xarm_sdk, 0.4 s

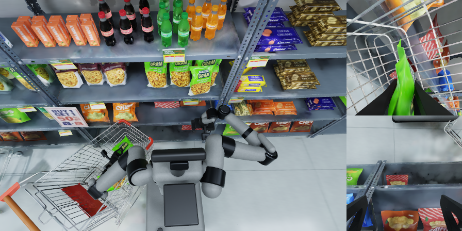R 304 -177 -16, -1 3 -100, 1 100 3, 89. L 295 384 -281, 91 -30 -28, 10 -49 87, 19. Camera -186 31 1043, 49 -3 -87, -5 -100 1
right.set_servo_cartesian([304.4, -177.3, -15.5, 178.5, -0.5, 179.4])
right.set_gripper_position(842)
left.set_servo_cartesian([294.6, 383.8, -281.5, 107.9, -24.3, 64.1])
left.set_gripper_position(177)

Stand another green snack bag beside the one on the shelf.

left.set_servo_cartesian([282.5, 382.1, -246.8, 109.1, -33.2, 55.2])
left.set_gripper_position(123)
